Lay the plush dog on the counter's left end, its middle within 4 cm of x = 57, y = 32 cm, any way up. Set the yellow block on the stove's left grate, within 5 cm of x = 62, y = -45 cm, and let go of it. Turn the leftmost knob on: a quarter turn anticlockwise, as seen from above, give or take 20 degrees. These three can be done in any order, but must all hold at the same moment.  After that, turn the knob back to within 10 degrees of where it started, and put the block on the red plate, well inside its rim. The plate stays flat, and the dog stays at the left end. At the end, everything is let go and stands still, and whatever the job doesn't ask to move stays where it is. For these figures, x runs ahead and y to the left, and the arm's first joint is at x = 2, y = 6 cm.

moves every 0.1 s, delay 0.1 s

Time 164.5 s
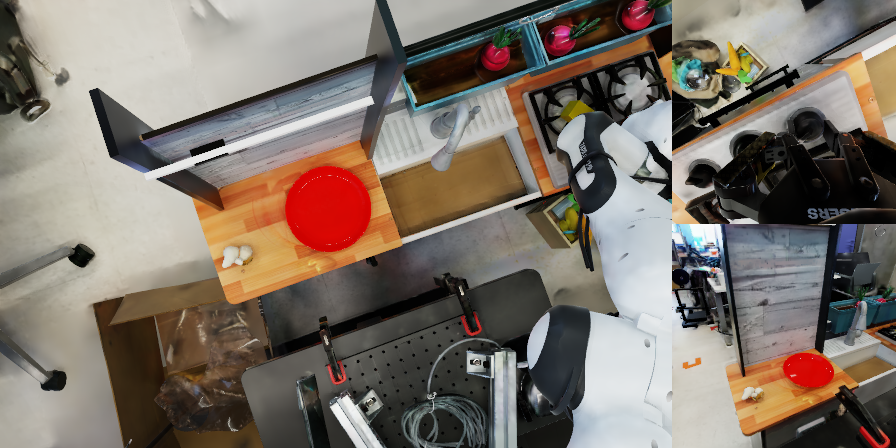C587 R628783303500600500401499514040e578648221

hold
hold
hold
R501500499500499500525
R501500499500499500525
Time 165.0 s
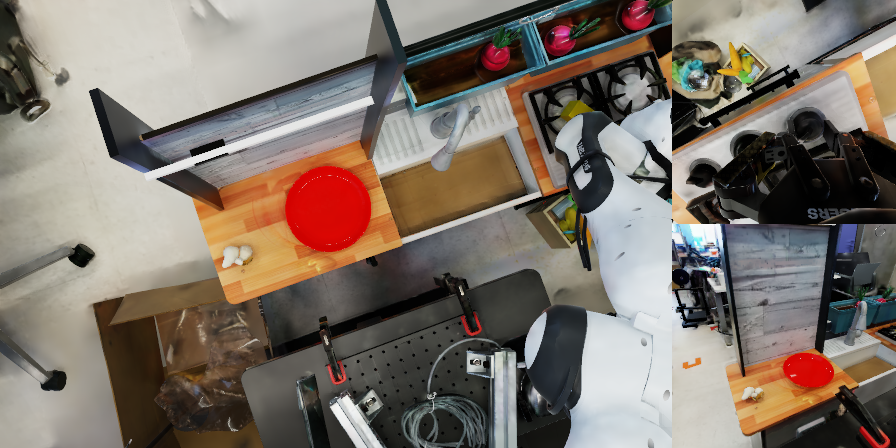C587 R628783303500600500401500514040e578649221

R501500499500499500525
R497500500500499500517
R494499503501499501509
R493499503
R494499503
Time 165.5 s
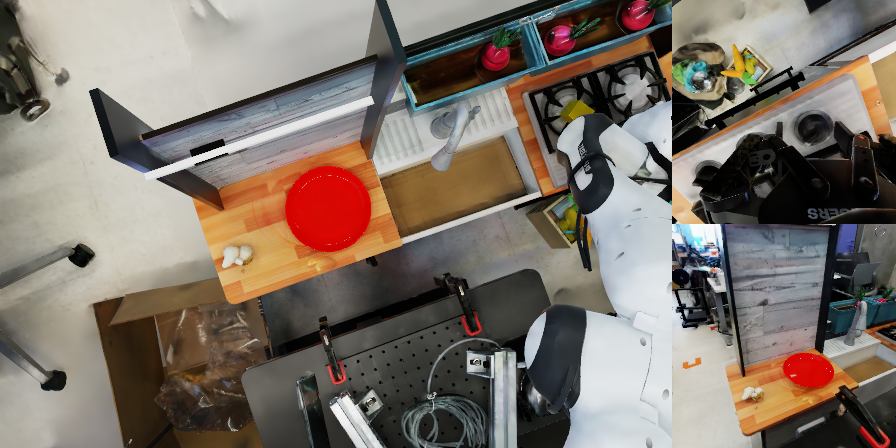C587 R629783302501600499401501514065e578649221

R495498503
R498498502
R499498501
R501498500
R501498500
